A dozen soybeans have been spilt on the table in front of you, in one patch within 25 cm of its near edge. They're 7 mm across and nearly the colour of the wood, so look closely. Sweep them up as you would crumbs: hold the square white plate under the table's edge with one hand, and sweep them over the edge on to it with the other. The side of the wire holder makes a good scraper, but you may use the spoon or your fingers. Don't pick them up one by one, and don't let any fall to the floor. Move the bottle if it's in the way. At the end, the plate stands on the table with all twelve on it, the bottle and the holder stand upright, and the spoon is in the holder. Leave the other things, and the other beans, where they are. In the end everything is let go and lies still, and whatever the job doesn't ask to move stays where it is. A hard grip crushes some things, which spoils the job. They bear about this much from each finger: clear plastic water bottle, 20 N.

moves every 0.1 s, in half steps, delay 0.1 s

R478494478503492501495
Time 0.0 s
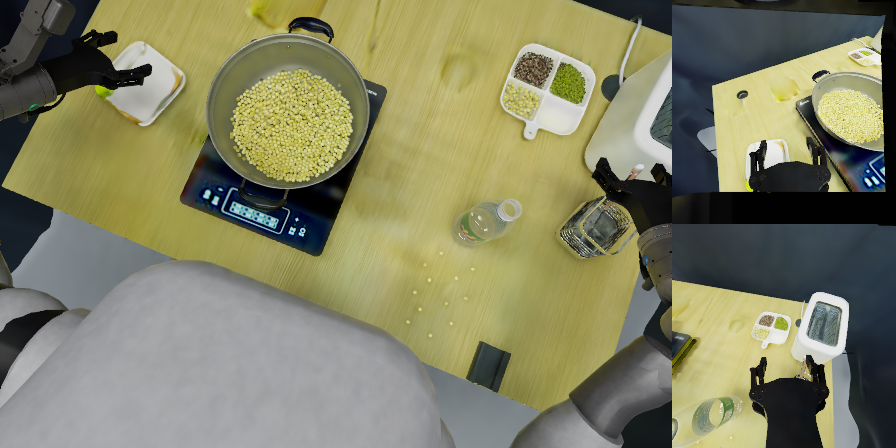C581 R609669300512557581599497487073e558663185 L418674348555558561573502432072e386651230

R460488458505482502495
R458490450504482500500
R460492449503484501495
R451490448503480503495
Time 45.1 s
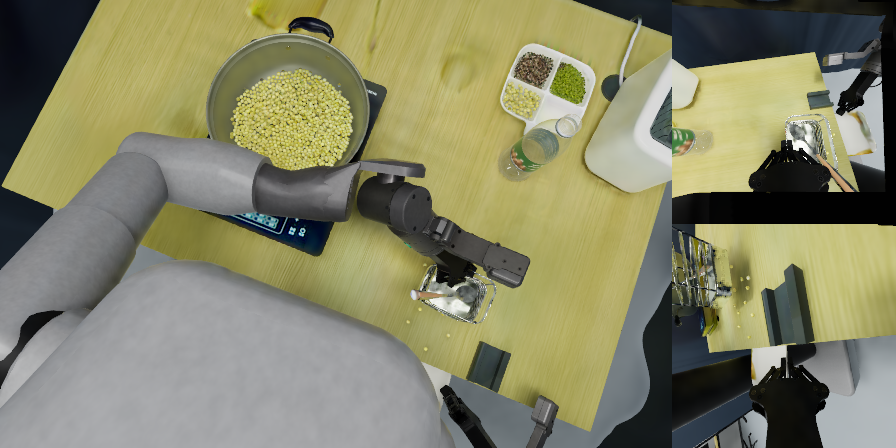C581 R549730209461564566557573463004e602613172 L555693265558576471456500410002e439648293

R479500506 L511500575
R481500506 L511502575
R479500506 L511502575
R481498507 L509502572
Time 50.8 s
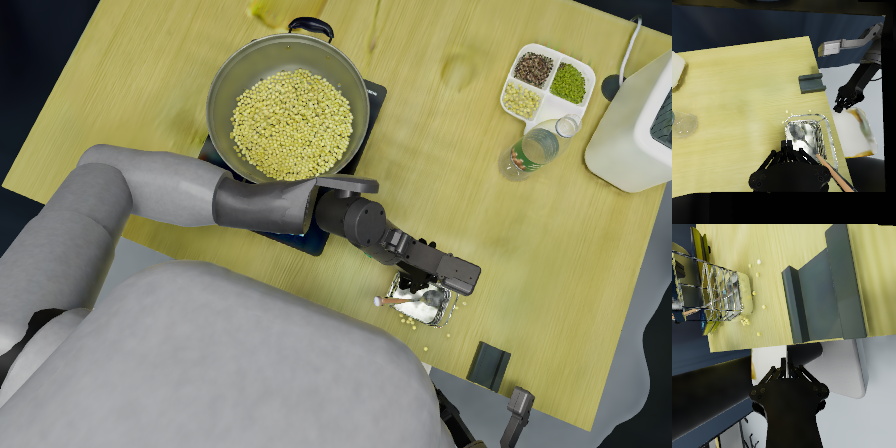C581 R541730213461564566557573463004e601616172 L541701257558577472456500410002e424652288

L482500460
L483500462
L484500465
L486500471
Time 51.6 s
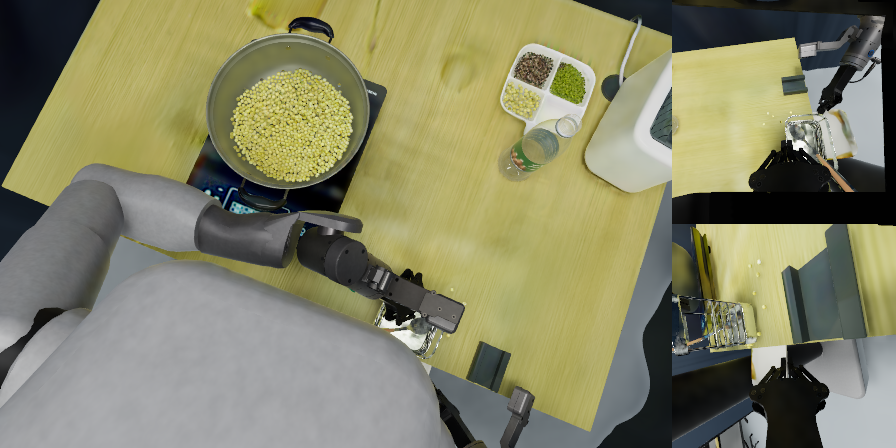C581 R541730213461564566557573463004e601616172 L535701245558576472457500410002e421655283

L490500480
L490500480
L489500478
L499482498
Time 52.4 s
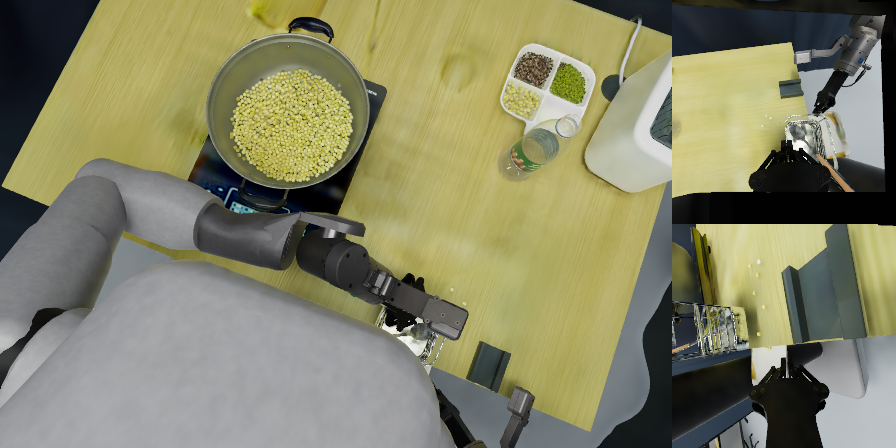C581 R541730213461564566557573463004e601616172 L538696247558577472456500410002e425654286

R507500497 L549492543e543476532
R517500493 L553496548
R520500490 L553494546
R520502490 L553494546
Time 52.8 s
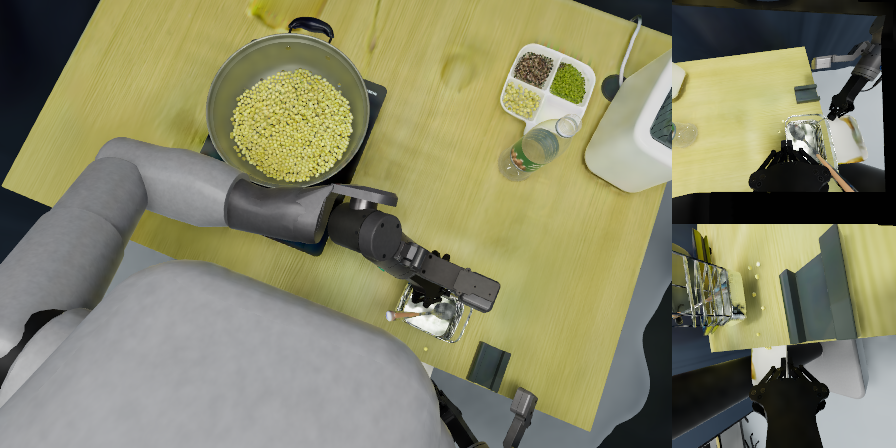C581 R543730212461564566557574463004e601615172 L548695256558577472456500410002e433650291

R520502490 L557494546
R520500490 L555494545
R520500490 L553494546
R518500491 L552494544
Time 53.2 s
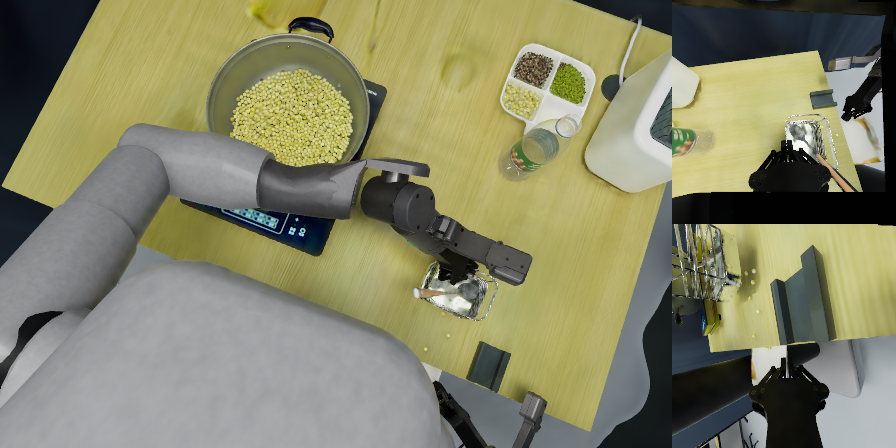C581 R546730211461564566557574463004e602614172 L558694264558576472456500410002e442646295

R518502491 L547494542
R512502493 L533496528
R512500493 L523508519
R512500493 L518516512
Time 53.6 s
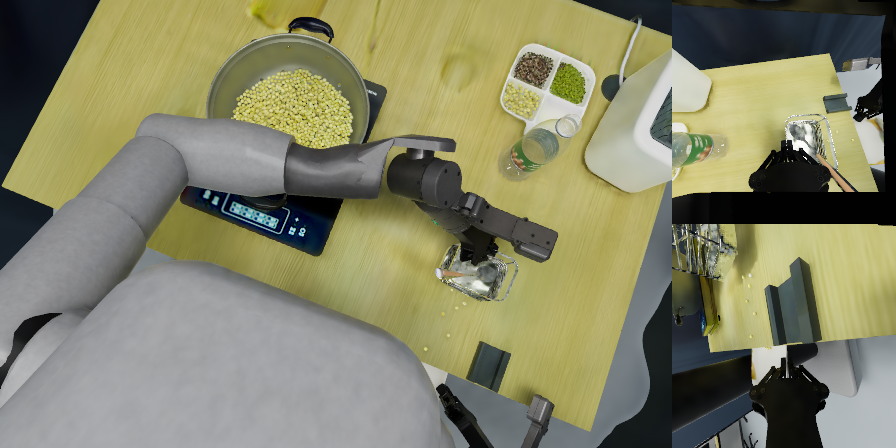C581 R549730210461564566557574463004e602613172 L565694270558576472456500410002e448643296

R514502492 L513520510
R513500495 L512516508e513490506
R511500496 L509512507e511490506
R510500494 L507510506
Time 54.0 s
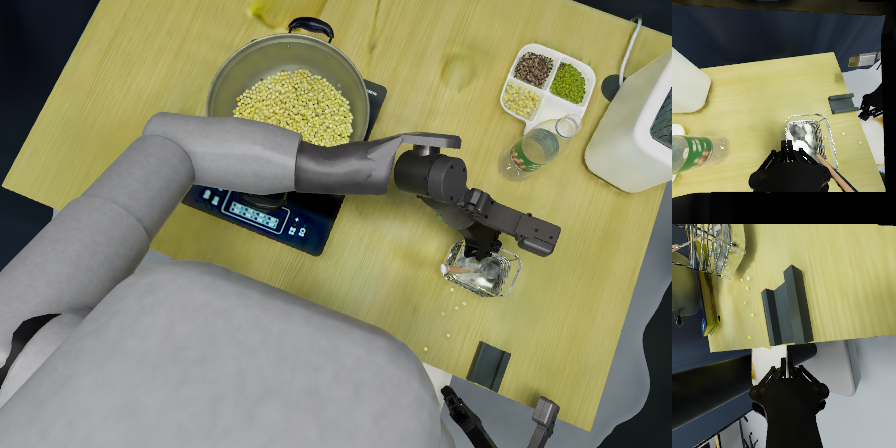C581 R551730209461564566557574463004e602613172 L567698272558576472456500410002e450642296

R510500494 L503510503
R512500493 L502510499
R512502493 L502510499
R512502493 L501510497
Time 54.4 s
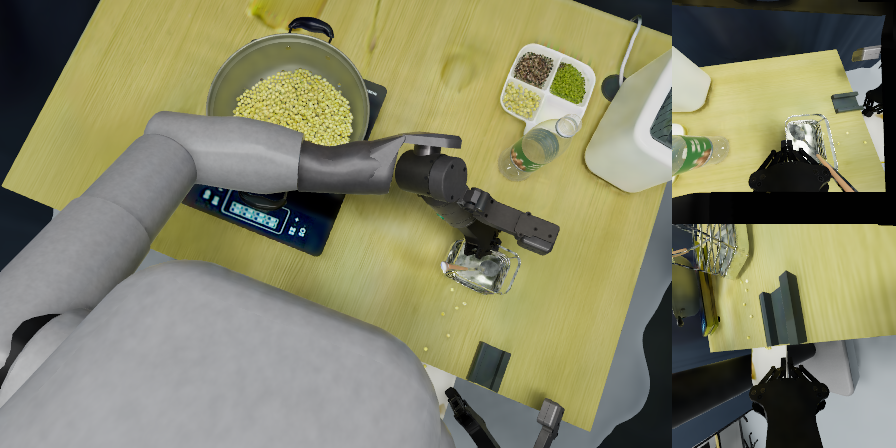C581 R553730208461564566557574463004e602612172 L568700273558577472456500410002e450642296

R509500494 L502506499
R506500498
hold
hold
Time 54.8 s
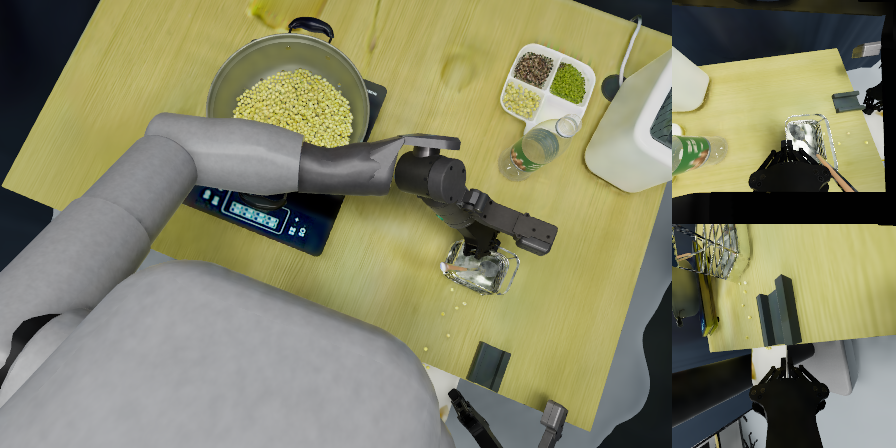C581 R554730208461564566557573463004e602612172 L568701272558576472456500410002e450643296

hold
L493498483
L486498469
L481498458
L481500458
L481500458
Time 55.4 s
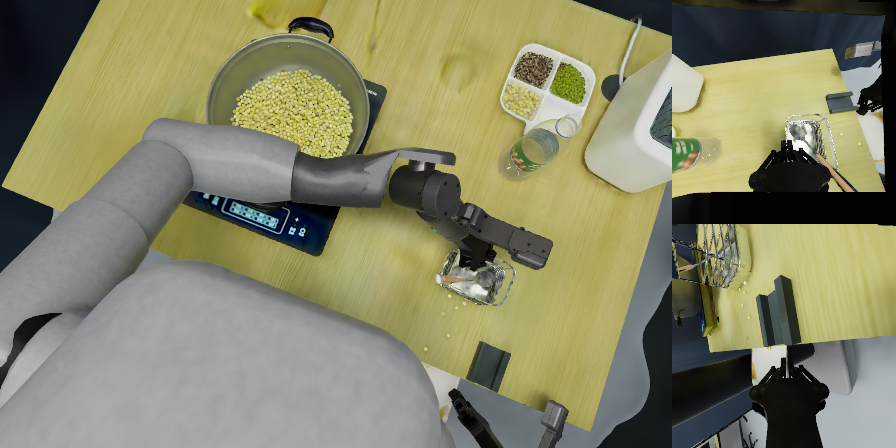C581 R554730207461564566557573463004e602612172 L565701266558577472456501410002e448645294

L479500459
L479500459
L481500458
L481500458
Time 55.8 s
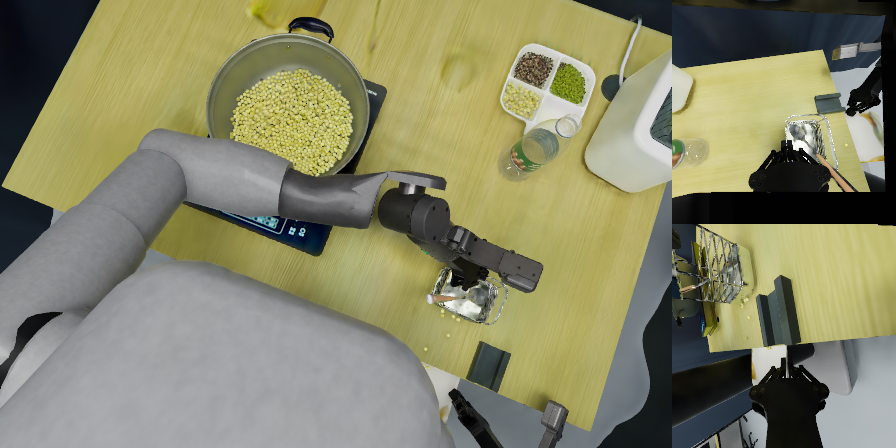C581 R554730207461564566557573463004e602612172 L561701258558576472457501410002e445648292

L479500459
L479500459
L481500458
L481500458
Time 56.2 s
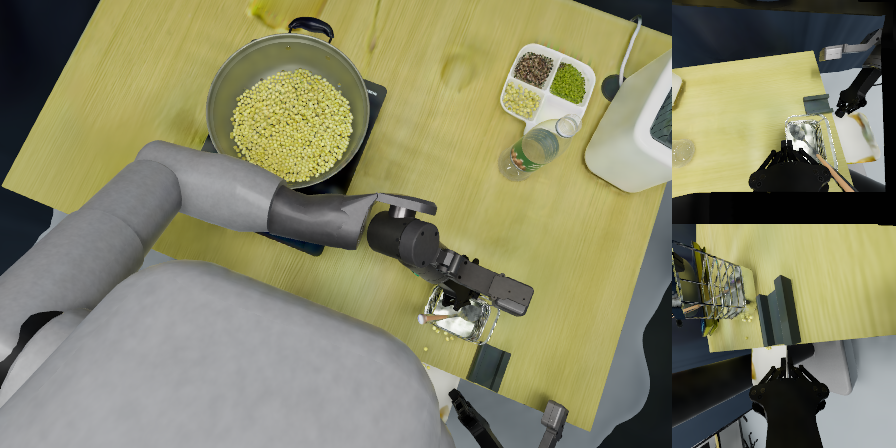C581 R554730207461564566557573463004e602612172 L558701250558576472457500410002e443652289

L479500459
L481500462
L484500465e497504497
L486500471e498500501
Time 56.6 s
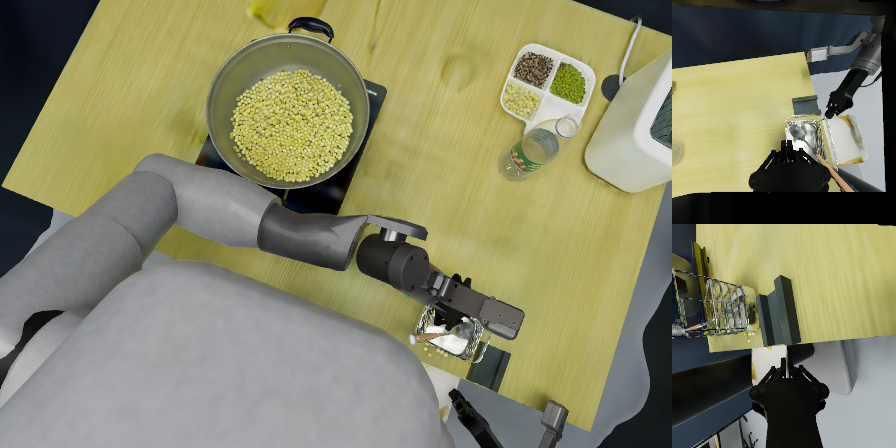C581 R554730207461564566557573463004e602612172 L555701244558576472457500410002e441654286

L489498478
L487500479
L489500477
L489502478
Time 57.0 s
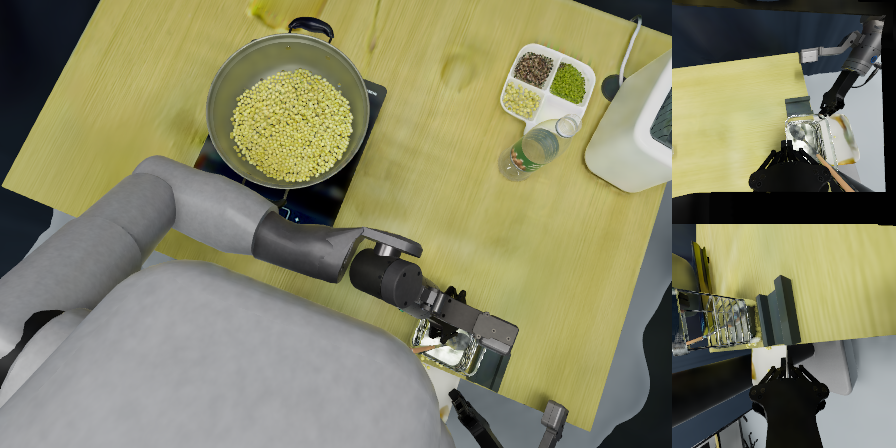C581 R554730207461564566557573463004e602612172 L552701239558576472456500410002e441655285

L490500480
L489500478e501496504
L489500478e502496506
L499478503
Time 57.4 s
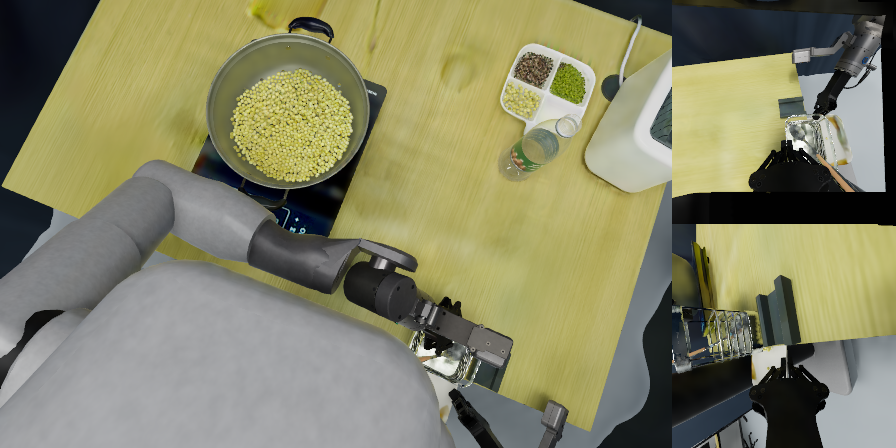C581 R554730207461564566557573463004e602612172 L550701235558576472456500410002e440655285

L506456521
L514460551
L513476566499498498498
L510492578
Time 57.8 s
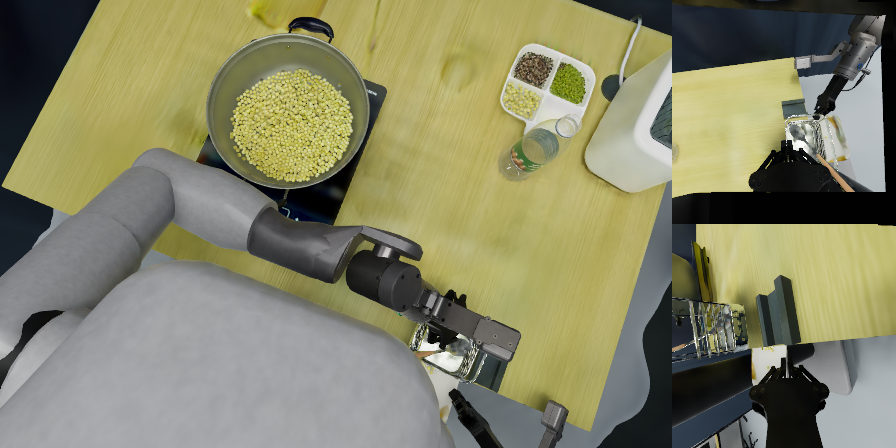C581 R554730207461564566557573463004e602612172 L551695240558576471456499410002e441652288

L510496578503496501498e495454547
L510498578e495452547
L510498584
L504500552
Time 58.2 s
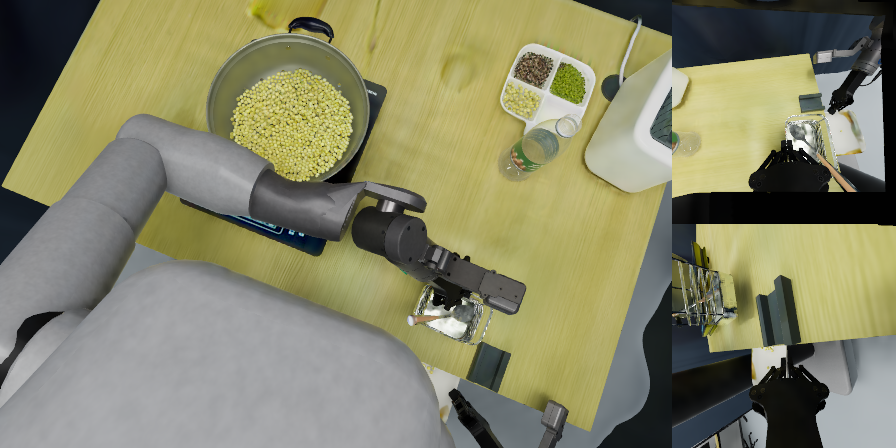C581 R554730207461564566557573463004e602612172 L554694257558577472457499409002e440644297

L504500552502496499498
L507498560
L508500581
L506498553
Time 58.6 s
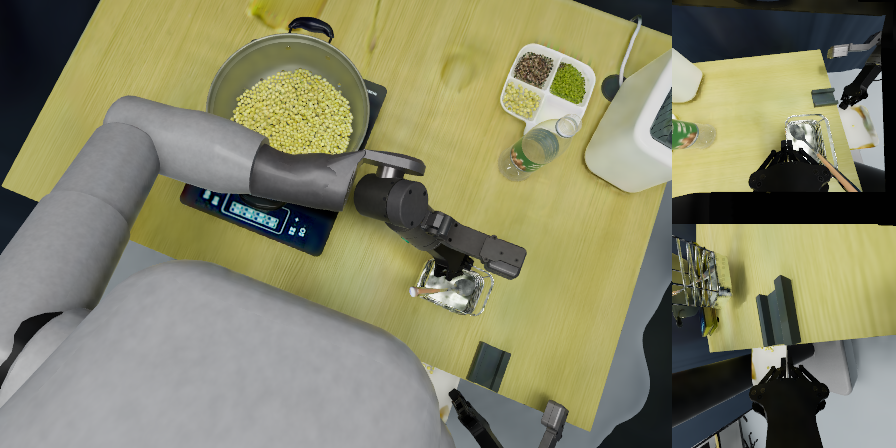C581 R554730207461564566557573463004e602612172 L555694268559576473459500409002e439639300

L506500552500496500498
L507498560
L507498581
L504498554
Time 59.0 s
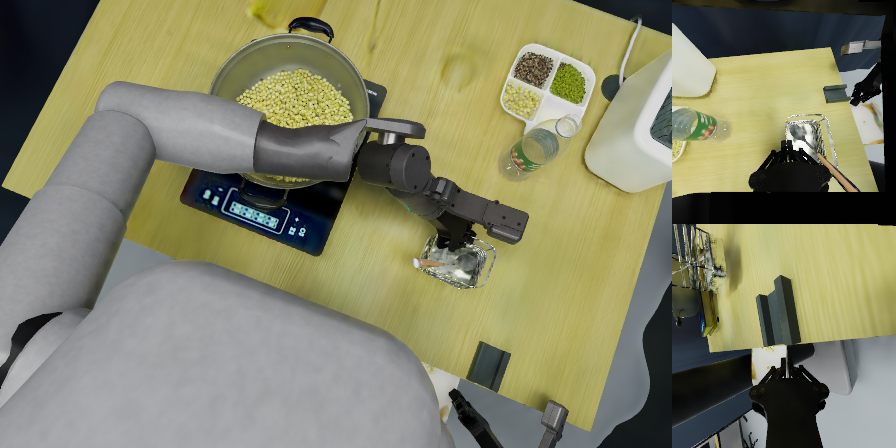C581 R554730207461564566557573463004e602612172 L556694279559576473460499409002e439635303

L506500552
L507500560500498500498
L509498576
L505498550
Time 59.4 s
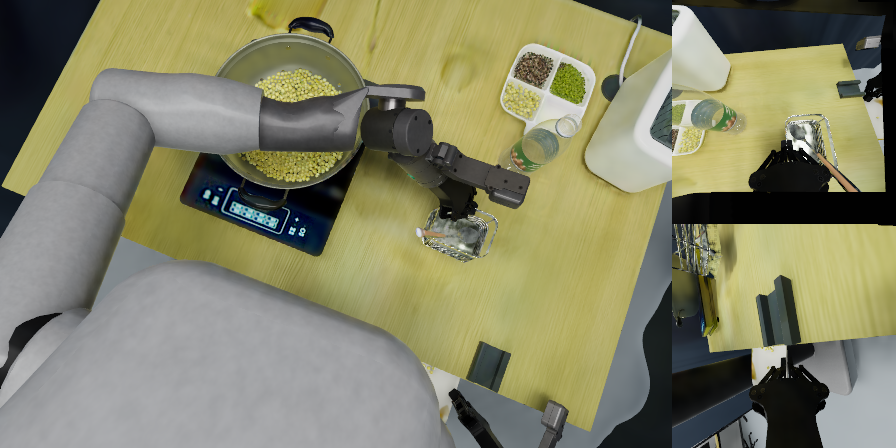C581 R554730207461564566557573463004e602612172 L557694291559576475461500408002e439631305

L505498539
L505498535
L504498537500498500498
L504498531
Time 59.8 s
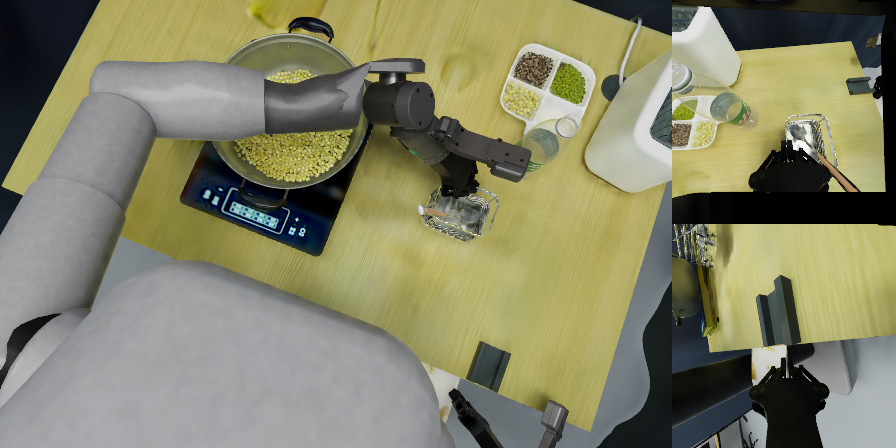C581 R554730207461564566557573463004e602612172 L558694298559576475462500408002e440629306

L503498523
L503498518e506504498
L503498514e503506497
L504498511
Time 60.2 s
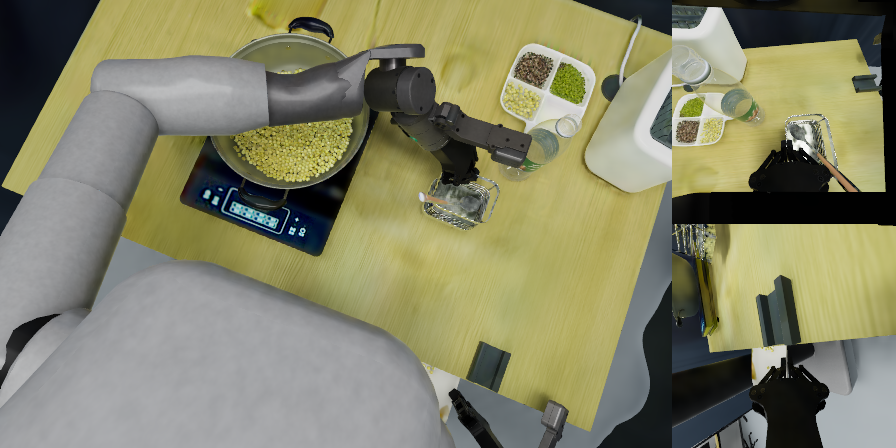C581 R554730207461564566557573463004e602612172 L558694302559577475462500408002e441629306

L503498512
L503498512500498500498
L503496512
L501496508
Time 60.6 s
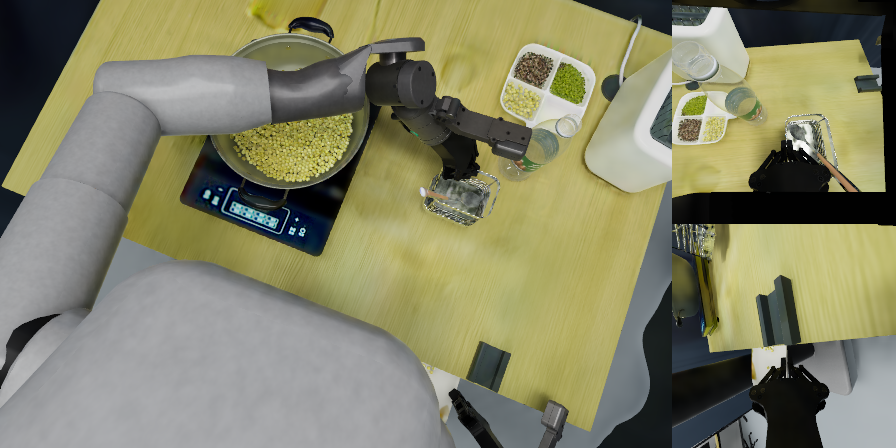C581 R554730207461564566557573463004e602612172 L559694304559577476462500407002e442629306

L502496506
hold
hold
hold
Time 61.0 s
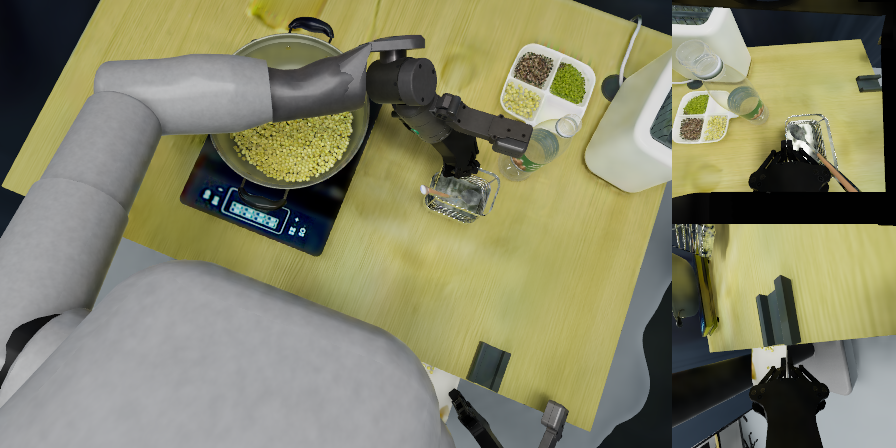C581 R554730207461564566557573463004e602612171 L559694305560577476463500407002e442629306

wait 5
R492500480 L500516500
R484502459 L500532500
R475504448 L497536499
R475502448 L497530499
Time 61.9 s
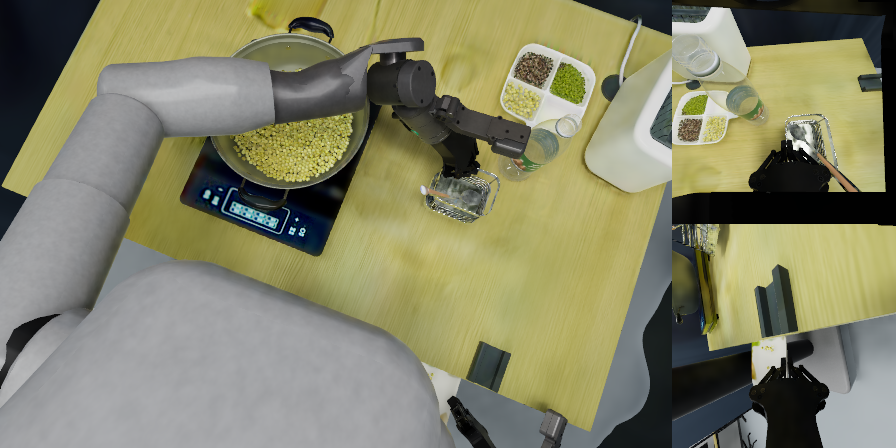C581 R552730202461564566557573463004e601613171 L559698305560576475462500407002e443630306

R477494449 L497520499
R478488451500500500497 L497518499
R486462469504500499497 L498512501500500500514
R490440487506500498497 L498506501501500502505
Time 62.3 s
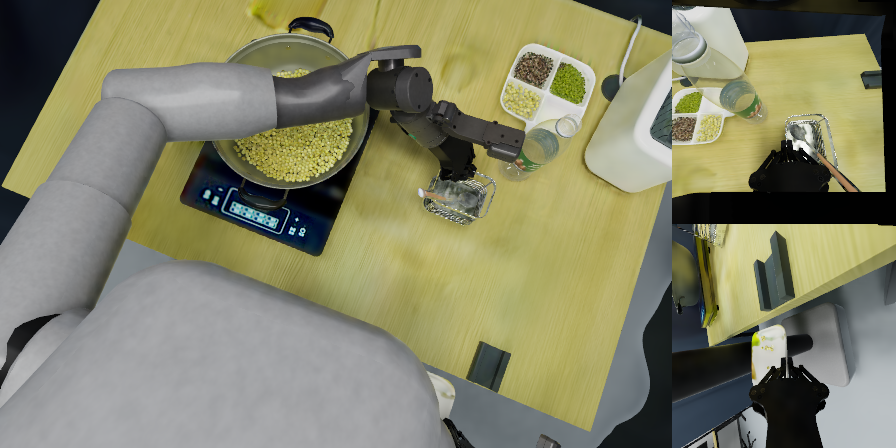C581 R549727194462563567558573464004e601612169 L559701305560576475462500407004e443631305

R497428497507500497497 L497504499501500502513
R497428499506500498497 L497504499501500502509
R502436521506500498497 L483486507500500500516
R504442542507500497497 L470468512500500500510
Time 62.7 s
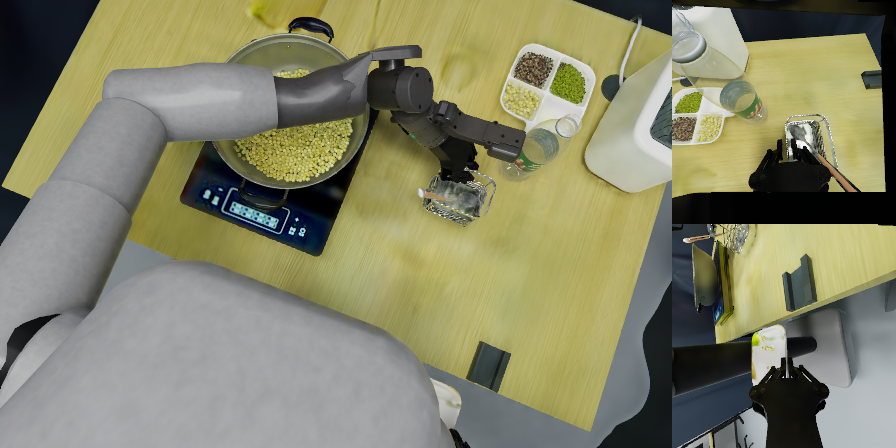C581 R549713194463561570559574467004e603604170 L558700304560576475462500408019e442630305

R510466563506500498497 L462458519500498500508
R513486575504500499497 L465456514
R511494565 L472466511
R510496563504500500497 L480474508
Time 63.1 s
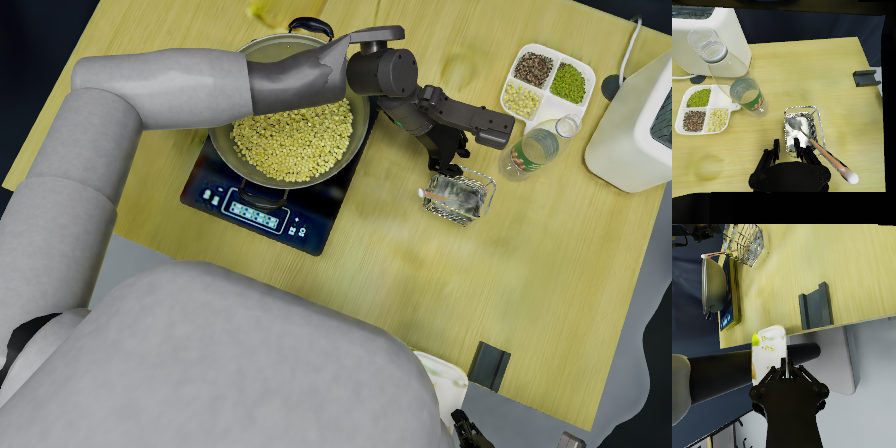C581 R551708206463559572560574469004e604597172 L552692308560576476463500407027e435627307

R510500569504500500497 L481478507
R511498565 L485484506
R511498565 L491492506e493506499
R512500568504500499497
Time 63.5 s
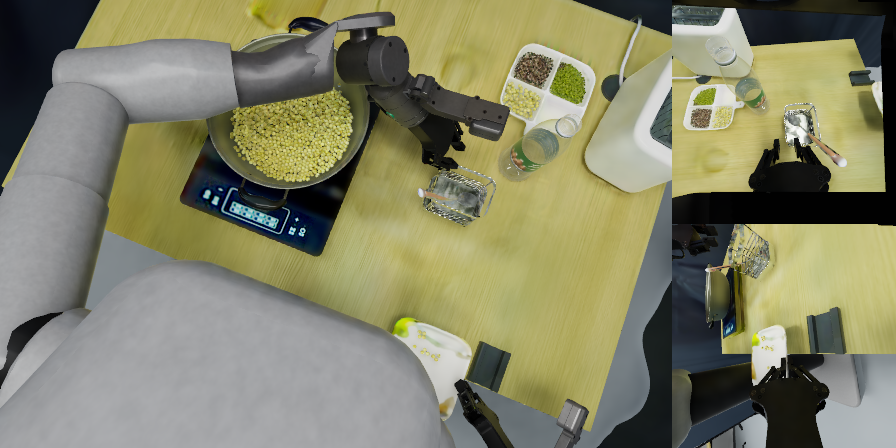C581 R552709217463559572560574470004e605596172 L549688309560576476462500407027e432626308

R511496565506500498497
R508498564 L499504498
R509500572504500499497 L499504498
R511496565
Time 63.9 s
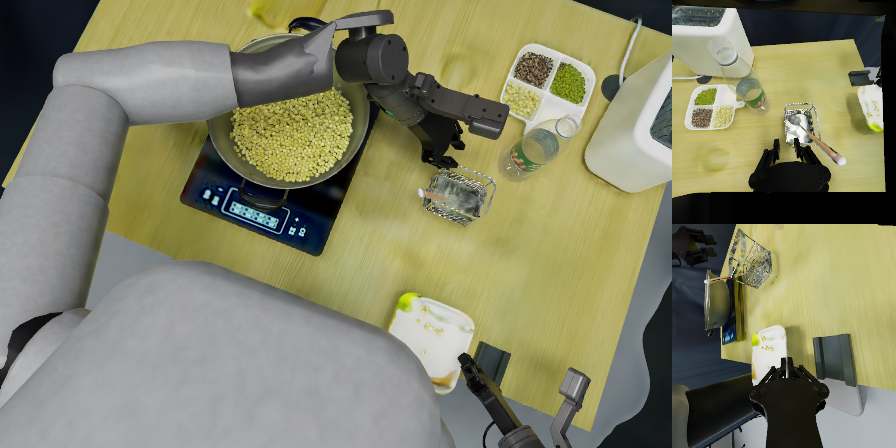C581 R555710230464558573561574471004e605596172 L549688309560576476463500407027e432627308

R508496564
R510500569
R510496567506500500497
R509500565506500498497
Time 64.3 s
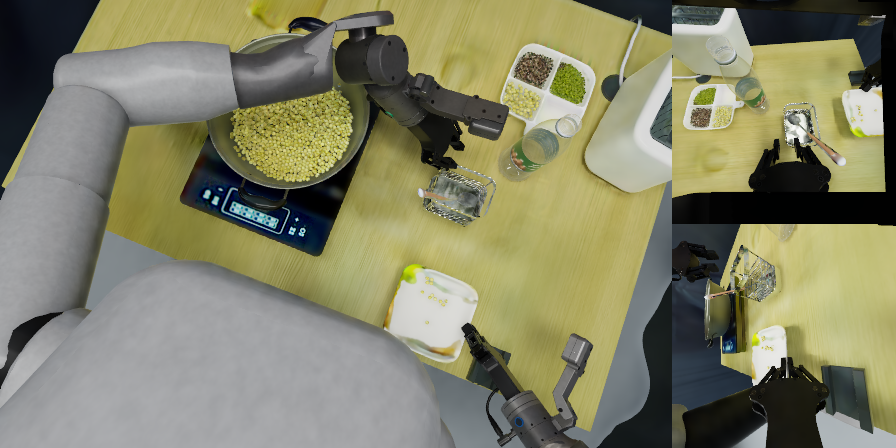C581 R557709242464557574561574473004e605598173 L549688309560576476463500407027e432627308

R510508569
R511502565504502499497
R506512543506500500497
R503530525
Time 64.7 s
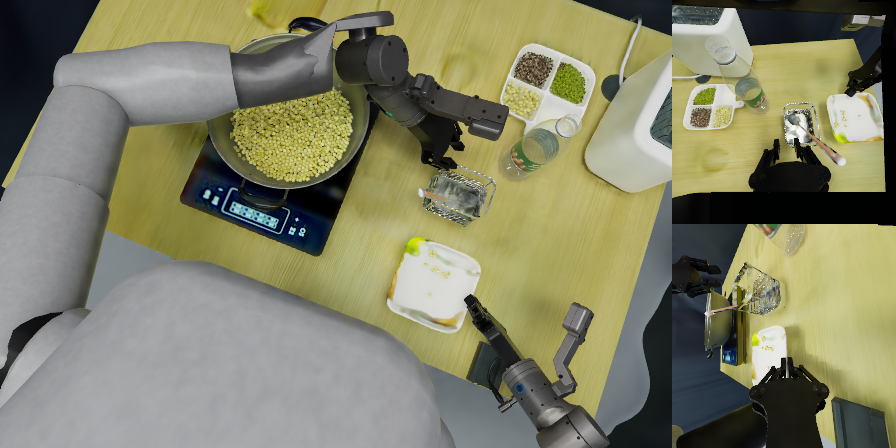C581 R558711252465556575561574473004e605603174 L549689309560576476463500407027e432627308

R502538516504500499497
R500536511e489544494
R499528503e490534491
R499524496
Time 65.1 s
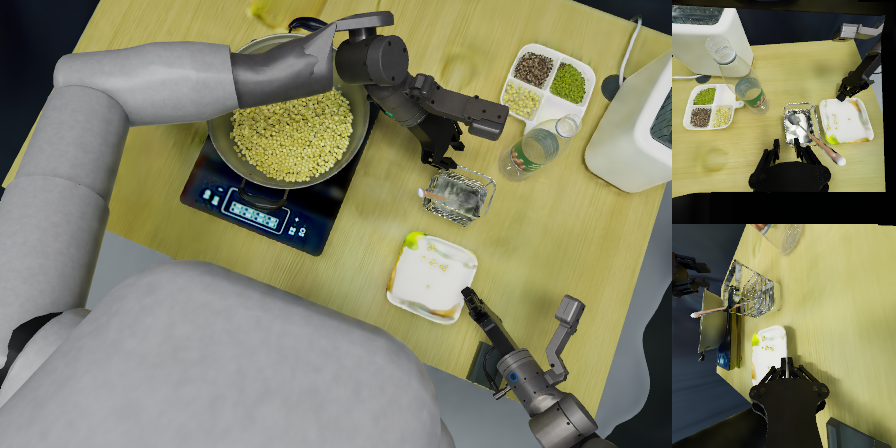C581 R559718255465555576562574475004e604610174 L549689309560576476463500407027e432627308

R497512499500500500514
R497502503
hold
R503506497497502499494
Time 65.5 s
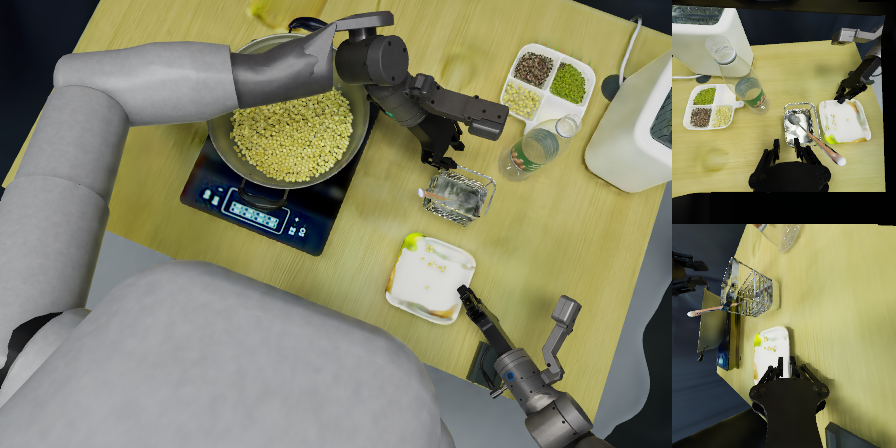C581 R558719255464554576562575476013e603612174 L549689309560576476463500407027e432627308

R503508497497502499493
R500506496
hold
hold
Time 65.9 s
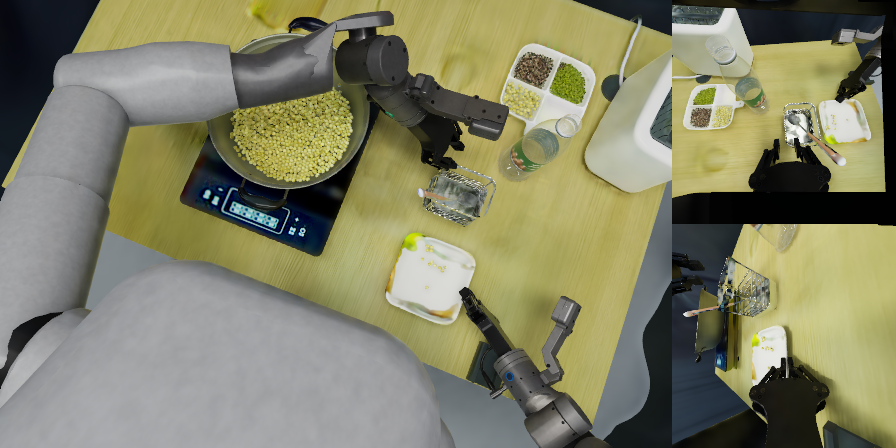C581 R559720254465555576562574475004e603612174 L549689309560576476463500407027e432627308

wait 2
R500498500500500500506
R500494500500500500506
R507482484500500500505
R516474470
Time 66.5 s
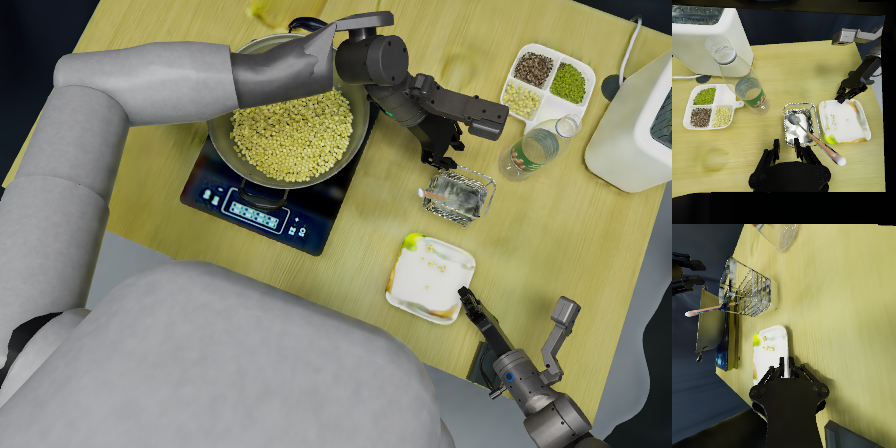C581 R559718254465555576562574475009e603610173 L549689309560576476463500407027e432627308

R517470467500498500512
R511470474500498500512
R510474481500500500508
R507478484
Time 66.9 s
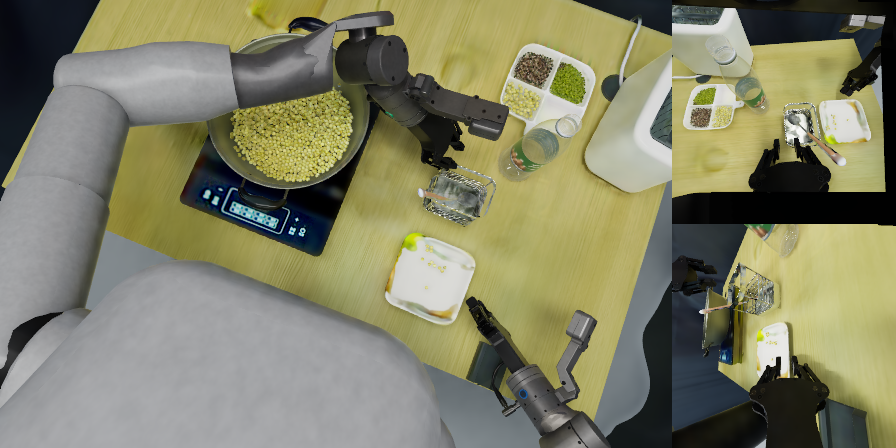C581 R562713248465555576562574475021e604603173 L549689309560576476463500407027e432627308

R506482487
R504486490
R503488492
R503490492
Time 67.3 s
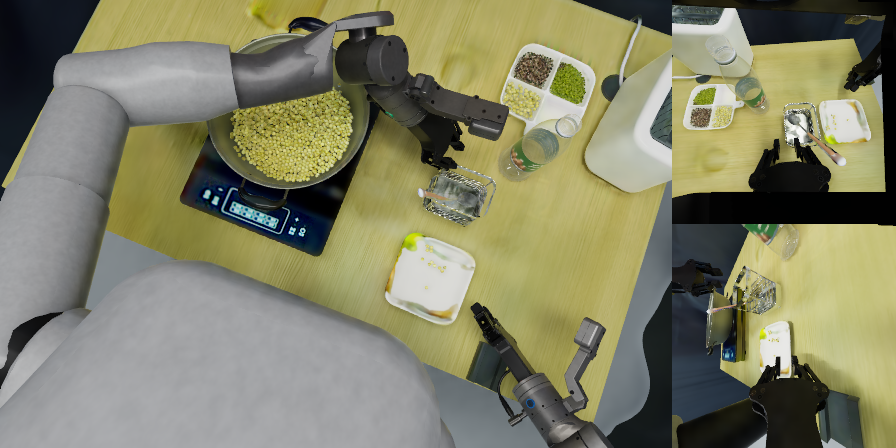C581 R562710246465555576562574475021e605599173 L549689309560576476463500407027e432627308

R503490492
R503490492
R502490495
R501494497
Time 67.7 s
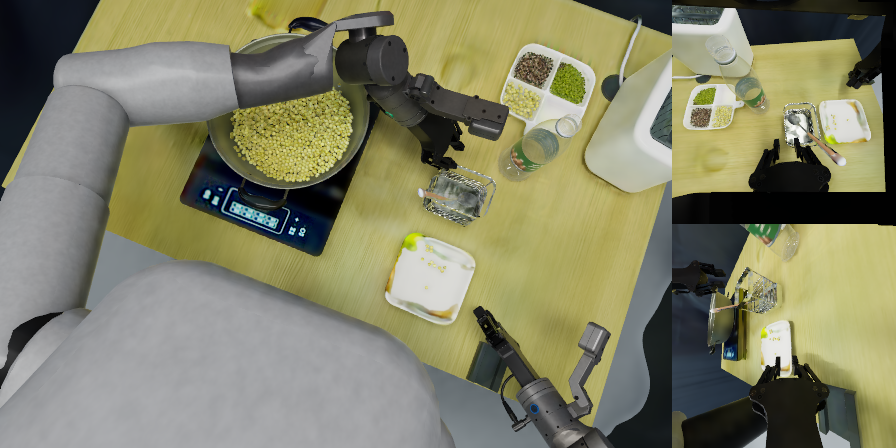C581 R563708245465555576562574475021e605598173 L549689309560576476463500407027e432627308

R502496499
hold
hold
hold
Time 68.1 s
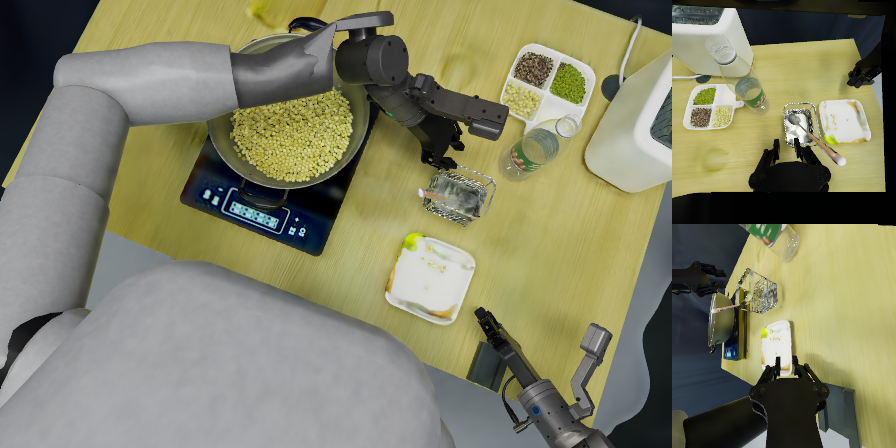C581 R563708245465555576562574475021e605597173 L549689309560576476463500407027e432627308

hold
hold
hold
hold
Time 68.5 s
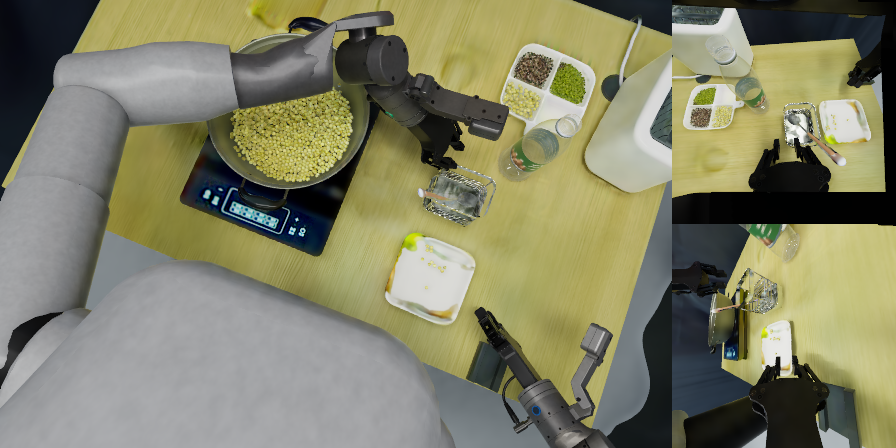C581 R563708245465555576562574475021e605597173 L549689309560576476463500407027e432627308

hold
hold
hold
hold
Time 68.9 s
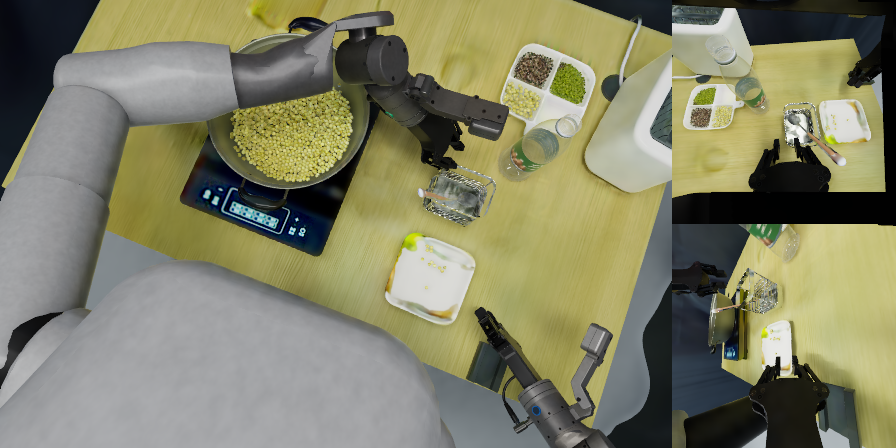C581 R563708245465555576562574475021e605597173 L549689309560576476463500407027e432627308

hold
hold
hold
hold
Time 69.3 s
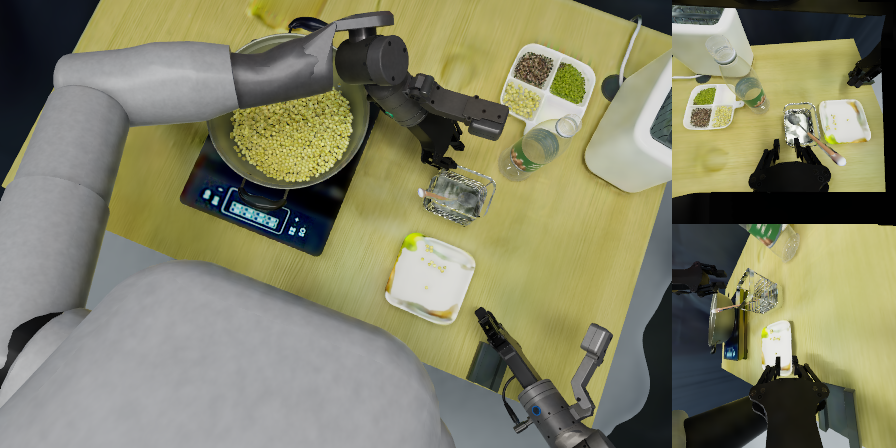C581 R563708245465555576562574475021e605597173 L549689309560576476463500407027e432627308

done
